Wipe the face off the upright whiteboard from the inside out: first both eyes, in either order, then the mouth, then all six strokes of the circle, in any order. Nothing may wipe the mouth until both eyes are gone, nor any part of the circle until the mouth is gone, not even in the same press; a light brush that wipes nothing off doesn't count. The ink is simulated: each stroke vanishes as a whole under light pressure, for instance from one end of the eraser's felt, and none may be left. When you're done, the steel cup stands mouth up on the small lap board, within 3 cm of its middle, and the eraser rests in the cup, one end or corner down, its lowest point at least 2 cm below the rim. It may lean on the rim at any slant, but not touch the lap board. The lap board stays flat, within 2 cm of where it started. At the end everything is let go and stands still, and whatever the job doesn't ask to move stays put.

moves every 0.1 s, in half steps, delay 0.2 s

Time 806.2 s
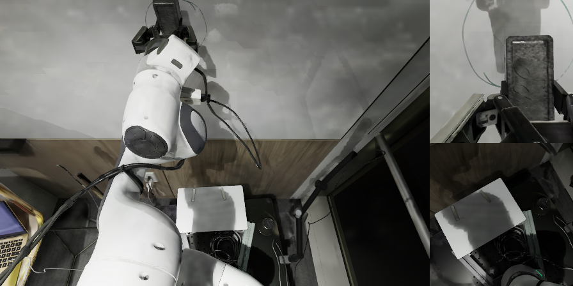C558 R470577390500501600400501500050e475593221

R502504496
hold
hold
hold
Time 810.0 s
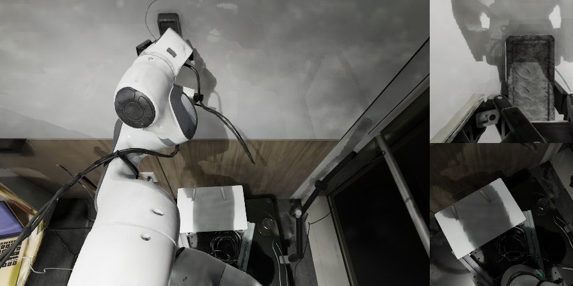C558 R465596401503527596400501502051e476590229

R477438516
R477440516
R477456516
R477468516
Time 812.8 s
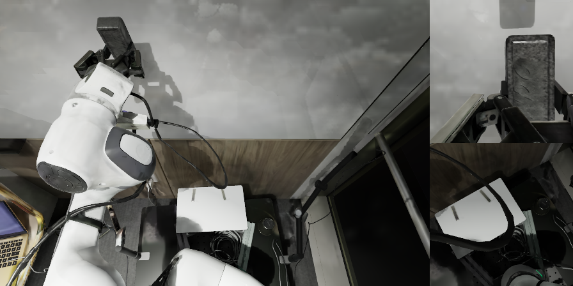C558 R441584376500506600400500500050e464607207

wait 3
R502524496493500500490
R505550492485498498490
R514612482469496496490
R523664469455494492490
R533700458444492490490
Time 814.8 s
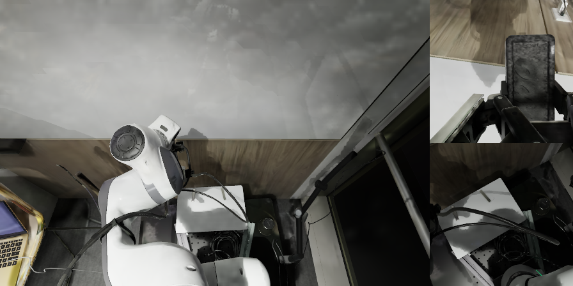C558 R458678350502593537401508485050e498591218

R513686407425486497490
R511680408432488497490
R510676409438488499490
R511672411443490500490
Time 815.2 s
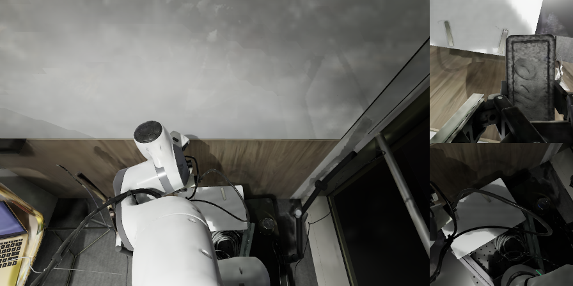C558 R463706339506600503403506478050e497585238

R511666415448492499490
R509648431459494502490
R507630446468494501490
R504600469478494502490
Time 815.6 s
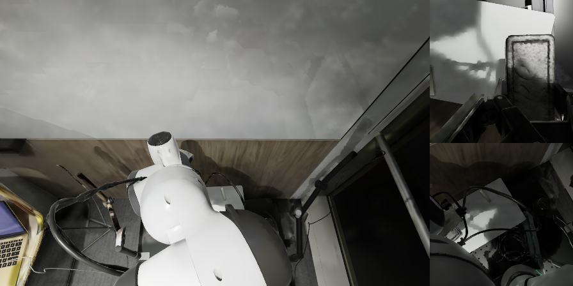C558 R465730327508597479403503475050e493583260

R504576483487494501490
R505554492491494501490
R507542496496496500490
R508530495
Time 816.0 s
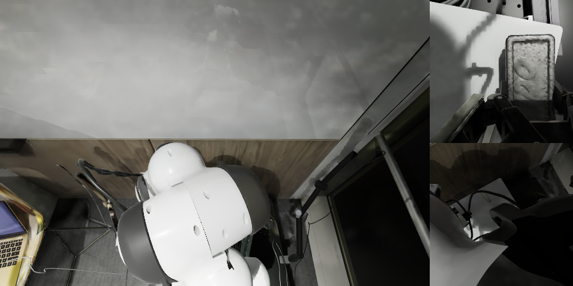C558 R465744323507595471403499474050e491586277

R508522495
R510514494
R510506494
R510502494
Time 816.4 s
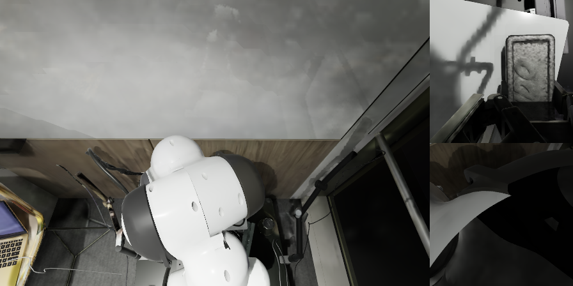C558 R464748324506595470403499474050e490588282

R510500494
R512500493
R511500491
R511500491
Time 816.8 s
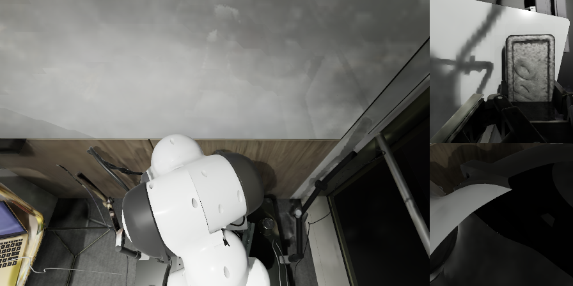C558 R465748324507595470403499474050e490588283

R507500489
R504498488
R503498489
R503498489
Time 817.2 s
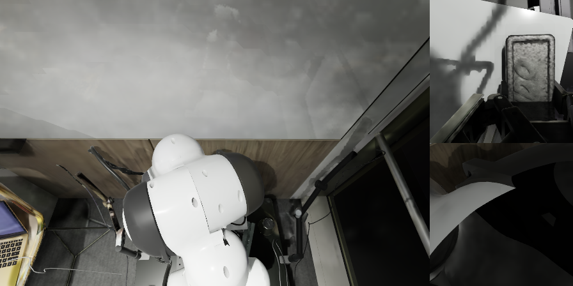C558 R465748324507595470404499474050e490588283

R504498491
R503498493
R502496496
R502496496
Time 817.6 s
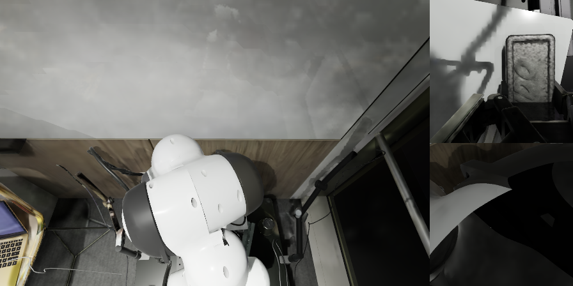C558 R465748323508595470404499473050e490588283

R502496499
R502498499
hold
R499498503
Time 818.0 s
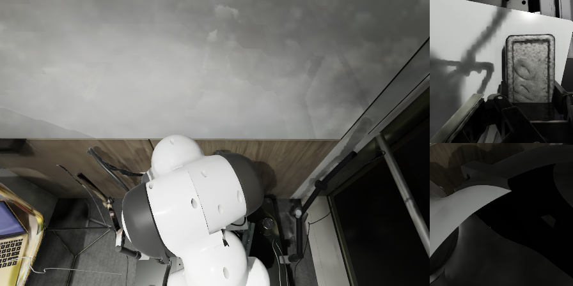C558 R466748322508595469404499473050e490588283

R498498504
R498498504
R498498504
R498498504500500500524
R498496504500500500524
R498498504500500500524
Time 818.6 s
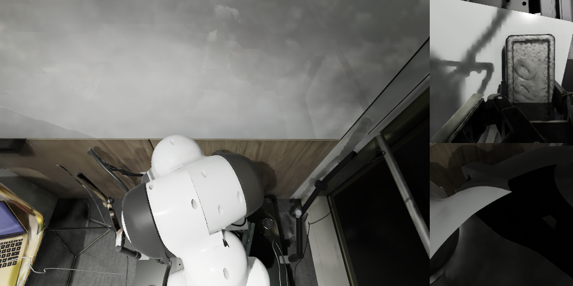C558 R466748322508595469404499473050e490588282

R498498504500500500516
R498488504500500500510
R497478507
R500454512500498500511
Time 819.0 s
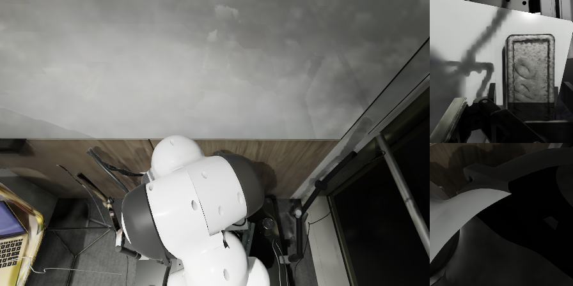C558 R466748323508595470404499473075e490587281

R502434515500496500508
R536418516494486494509
R568410514489474490500
R615410511483460484500
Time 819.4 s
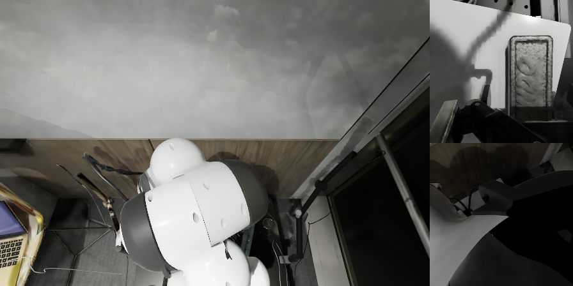C558 R467741324510594468405500470086e491586276

R650414510480450479500
R667432504479444478500
R670450498476442477500
R666480486476440477500
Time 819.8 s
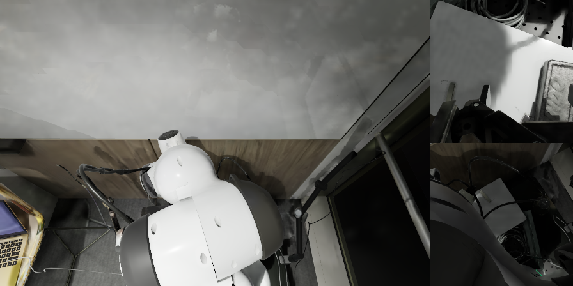C558 R487727325528589464415505448088e494584267

R662504477476440477500
R658536463476442477500
R655556453475442478500
R651572451474444481500
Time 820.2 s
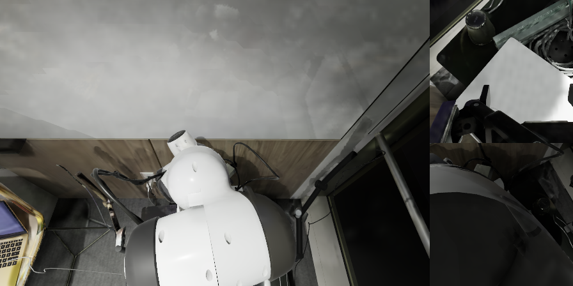C558 R513724322551579465436508424088e497583266

R645584452475444483500
R623582459476450489500
R602578463481460493500
R556560477489476497500
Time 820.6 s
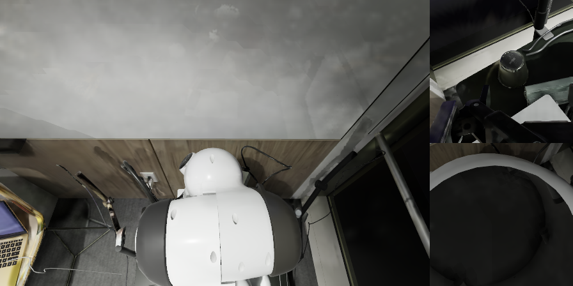C558 R538730315571566474462504408088e499584271

R521546489495488503500
R497534499500496504500
R489526505503498505500
R490522506503498505500
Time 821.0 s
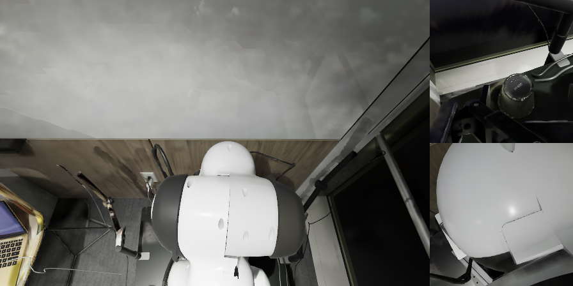C558 R547735312575562477472499404088e502586277

R490522506503500505500
R490520504
R494516501
R497510502
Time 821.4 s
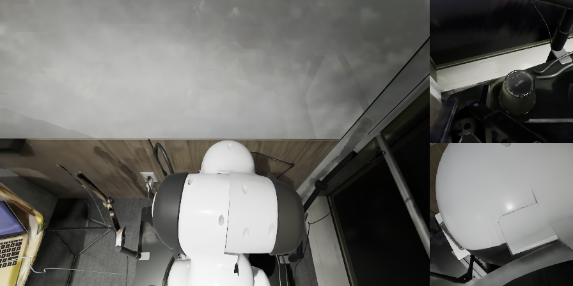C558 R545737312574563478472500404088e502586278

R499504503
hold
hold
hold
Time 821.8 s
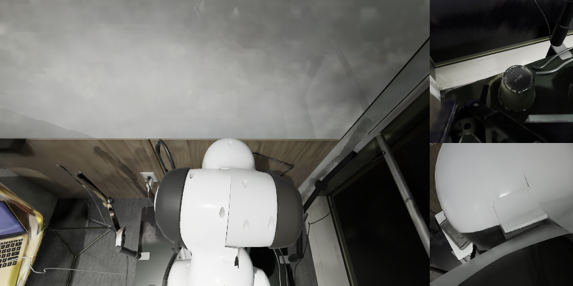C558 R545739312574564478472500404088e502587280

hold
hold
hold
hold
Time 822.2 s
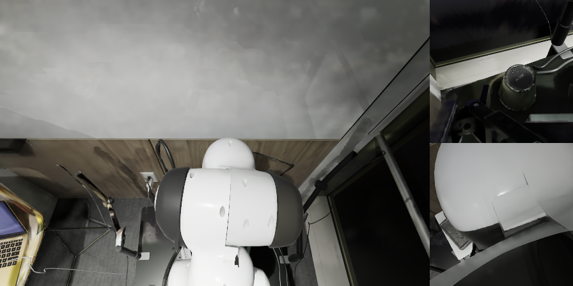C558 R545739312574564478472500404088e503587281

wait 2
R506506499
R512516497
R523538495
R532558492
R536572489
R539576490
R537570491
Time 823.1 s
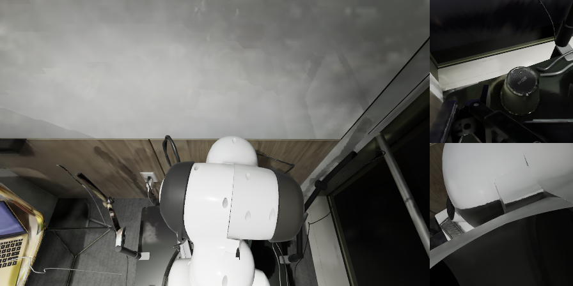C558 R549743312575564480473501404088e504589285

R536562494
R532552494
R527542495
R520530497
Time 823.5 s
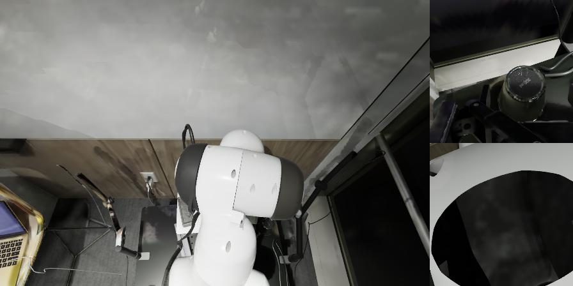C558 R553751310574564479472500404088e508593294

R512520500
R507512500
R507508500
R507506500
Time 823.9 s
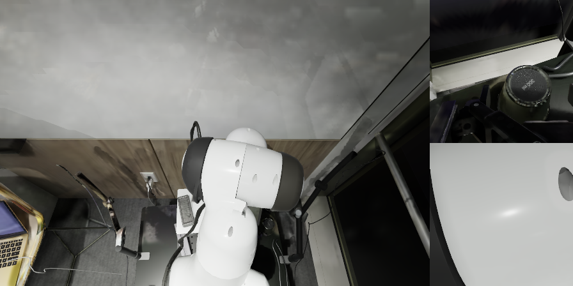C558 R555754310574564478472500404088e509596298

R506506499
R504506500
R503504501
hold
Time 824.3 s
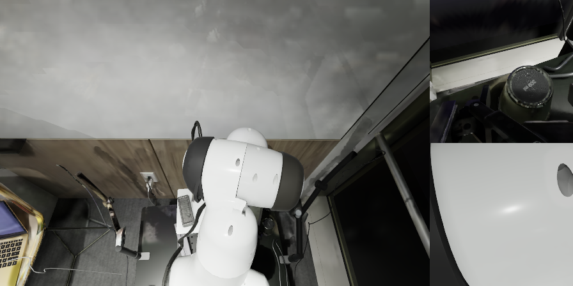C558 R556754310574564478472500404088e510596299

hold
hold
R498500501500498500460
R497498499500500500460
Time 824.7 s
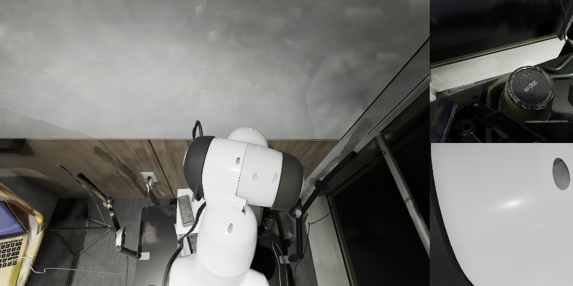C558 R556755310574564478472500404088e510597299

R499498498500500500460
R501498497500500500460
R501498497500500500460
R501498497500500500460
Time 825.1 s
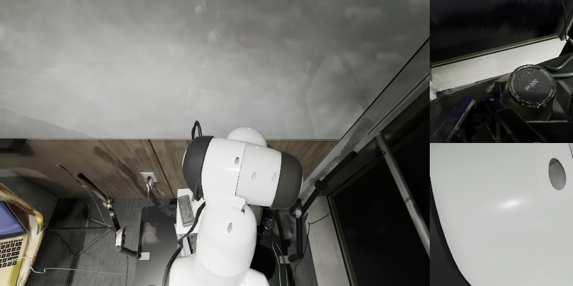C558 R556755310574564478472500404059e509597299

R501498497500500500460
R499498498500500500460
R499486498
R499474498
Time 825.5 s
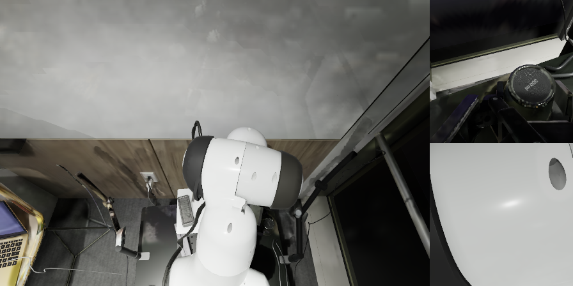C558 R556754310574564478472500404059e509596297

R491446501500500504490
R483416503501498509490
R455394514501496525490
R428380521504496540490
R405392526508492559490
R393410529510488574490
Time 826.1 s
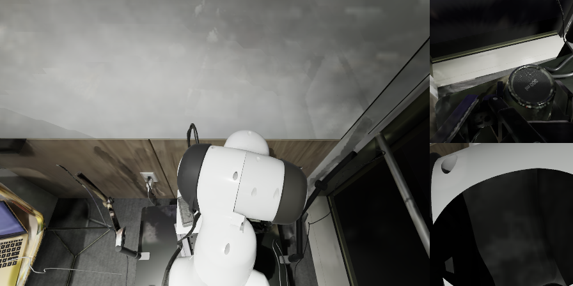C558 R551746313568570479473497404059e507590285

R377444522514486590490
R378466524515484596490
R381478529516482598490
R378488536516482601490
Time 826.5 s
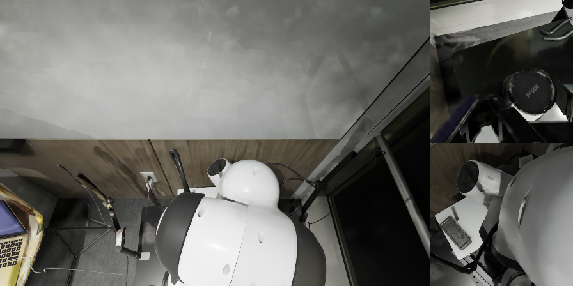C558 R535737319535593485478492403058e506583262

R373492541517480603490
R367494547517480607490
R364494554519480613490e534508573
R361492561519478618490e487512638
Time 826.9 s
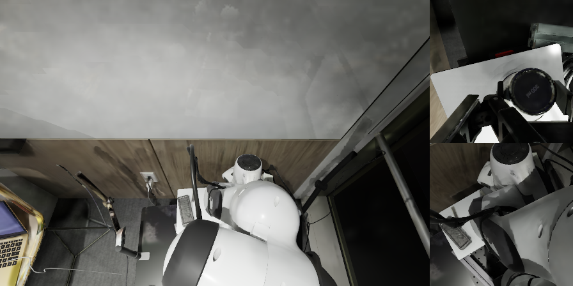C558 R519737323490599491488490401058e509583255

R369494565519480613490e432524698
R375498575522480611490e396546749
R401512580524484591490e424552738
R433526582523486568490e482558702
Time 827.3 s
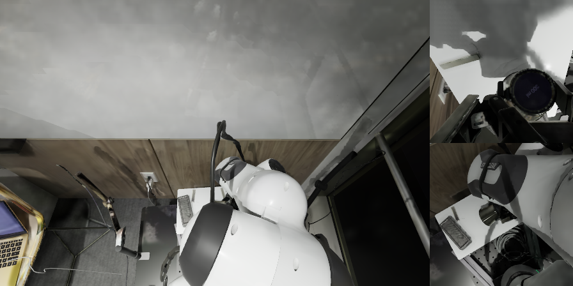C558 R501736323445583492498489401058e511585265

R464544567519488542490e530558651
R470550547514492529490e572552601
R472540539511496526490e589542560
R476530536513500520490e589534534
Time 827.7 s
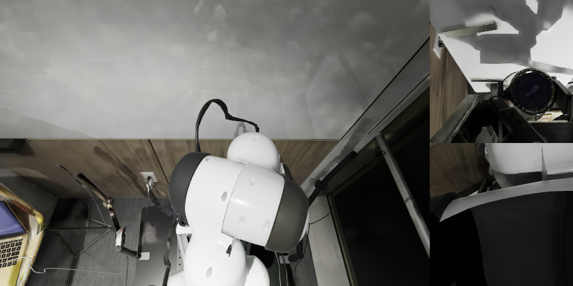C558 R495741329430570492505494400058e508589285

R484520536512502516490e575526519
R491520527511500510490
R493516519508498505490
R491514515508496502490
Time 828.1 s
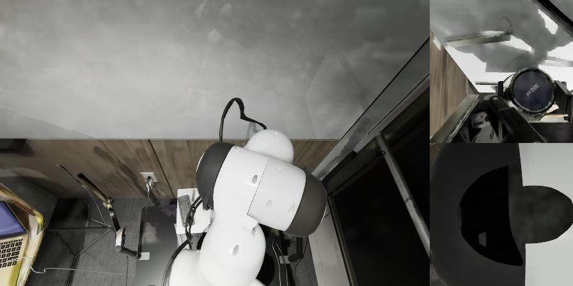C558 R493744332424564495504496400058e517593290

R491512512507494500490
R493512511507494500490
R494510509506496501490
R494510509506496501490
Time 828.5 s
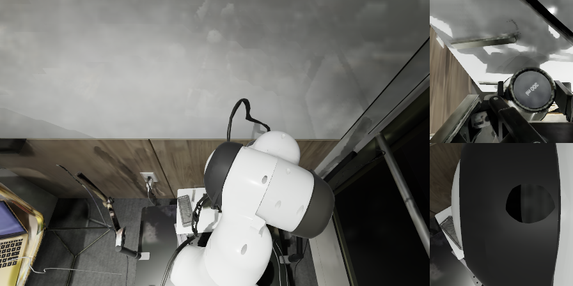C558 R493744333423564496504497400058e519594290

R495510508
R496510505
R498508504
R498506501
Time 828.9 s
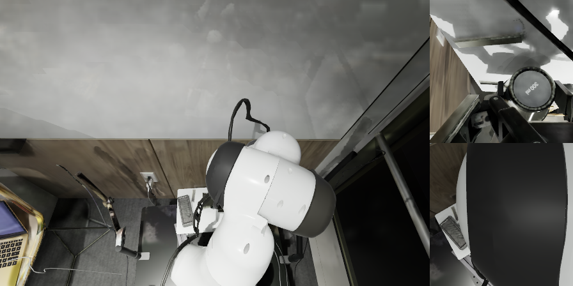C558 R492745333423564495505499400058e520594291

hold
hold
R500500500502500499530
R500500500502500499530
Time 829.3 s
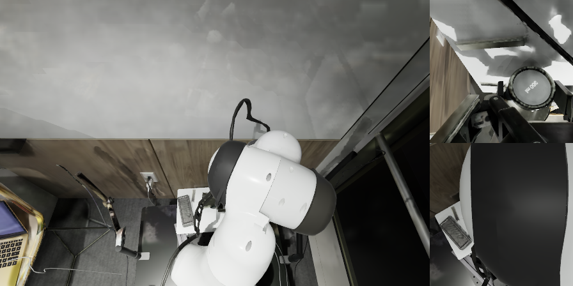C558 R492745334423564495505499400058e521595292

R497500499500500500530
R494494499501500502522
R499484503501500502512
R503476505e504488476
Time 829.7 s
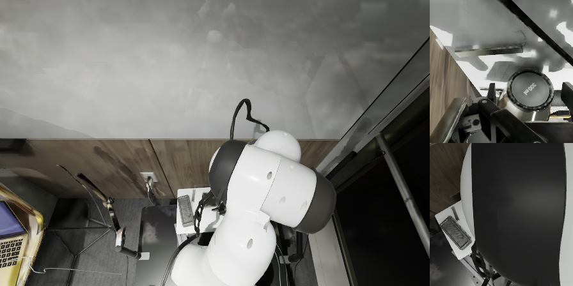C558 R493747333424565495506499400085e521595292

R509464506502500499500e496480463
R517452504502500496500
R516450499501502476500
R510446496500502455500
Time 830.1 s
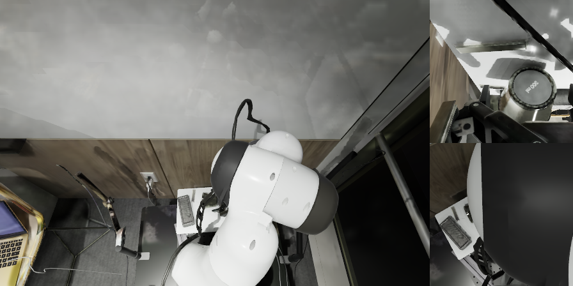C558 R493746334424564496507501400088e520594290

R493448488500502432500
R479446482500502413500
R475446478501502403500
R477448474505504398500
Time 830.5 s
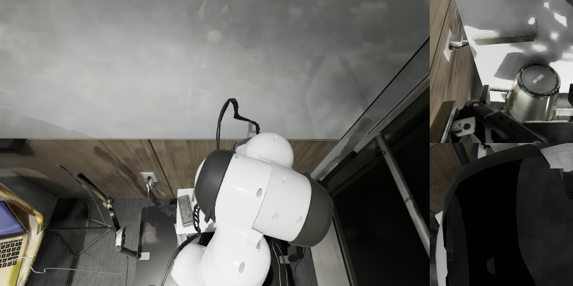C558 R494743337442581497508501400088e511589281

R487452475508506399500
R495460477510510399500
R506470482512512398500e369508395
R511476488513512393500e356522420
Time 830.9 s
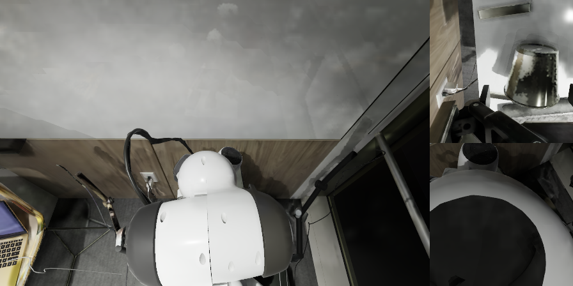C558 R487738335486599497512499401088e492584266

R516482492515512387500e341538441
R520484495517512379500e320556457
R525482499517512383500e316568466
R529480508517512388500e311582469
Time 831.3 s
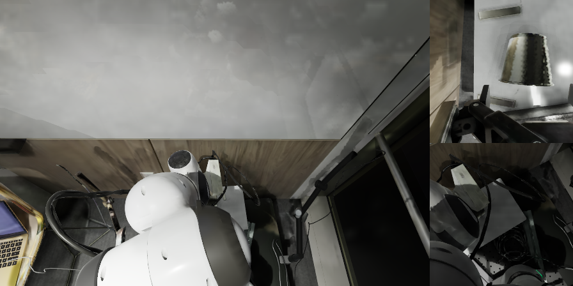C558 R483737333524597500513497401088e478586257

R530478514518512411500e347572477
R532480518515510434500e385558482
R532480520516510457500
R532480520513510475500
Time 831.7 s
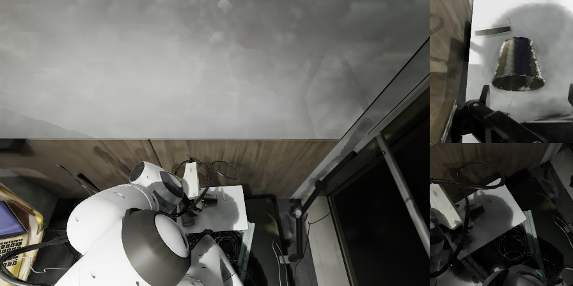C558 R483737331558581503511495401088e462591254

R526482519509510485500
R519484516510510489500
R516484514508510490500
R512488511507508493500
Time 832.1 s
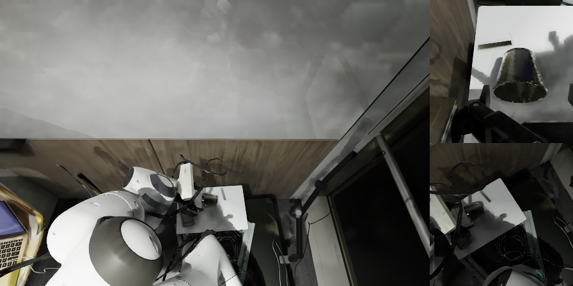C558 R485736332564576504510497401088e455595253

R507492507506506494500
R502496503
hold
hold
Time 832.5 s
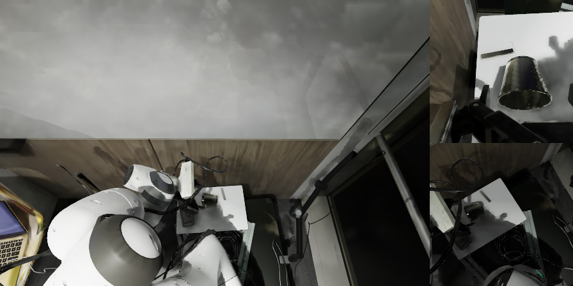C558 R487734333567574504506499400088e455595254

hold
hold
hold
hold
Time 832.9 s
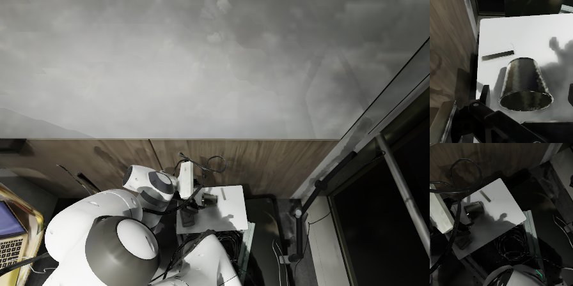C558 R487734334568574505506500400088e454596253

R501506497
R503510498
R508520497
R512528500
R514536503
R516540507
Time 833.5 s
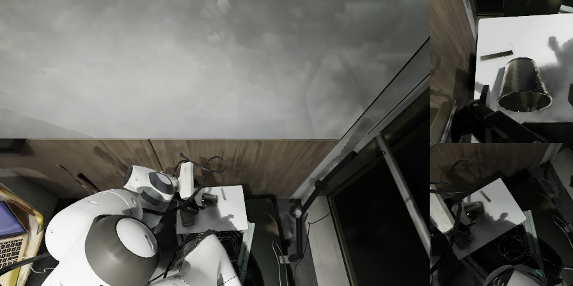C558 R488736333568573504506499400088e453596255

R518542506
R517542504502502503500
R514538503
R511536503503504505500
